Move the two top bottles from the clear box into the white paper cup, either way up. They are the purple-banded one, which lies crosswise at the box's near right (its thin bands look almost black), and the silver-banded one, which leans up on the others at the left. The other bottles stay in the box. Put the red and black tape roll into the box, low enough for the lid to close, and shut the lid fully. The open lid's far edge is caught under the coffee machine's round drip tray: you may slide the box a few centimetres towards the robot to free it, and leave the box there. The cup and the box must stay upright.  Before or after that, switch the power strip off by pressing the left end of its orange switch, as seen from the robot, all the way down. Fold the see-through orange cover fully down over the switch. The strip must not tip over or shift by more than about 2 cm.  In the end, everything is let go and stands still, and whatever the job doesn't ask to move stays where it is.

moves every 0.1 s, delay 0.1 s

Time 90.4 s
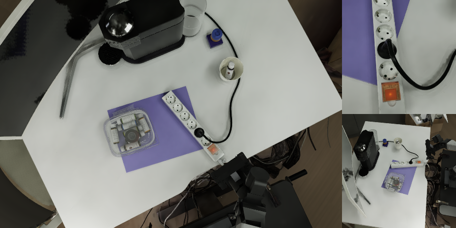C586 R546791225468573560582490556075

hold
hold
hold
hold
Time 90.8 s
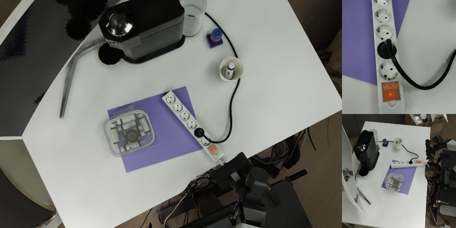C586 R546791225468573560582490556075

hold
hold
hold
hold
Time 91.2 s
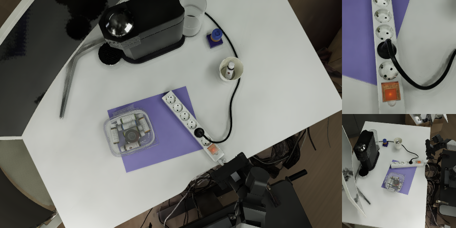C586 R546791225468573560582490556075

done
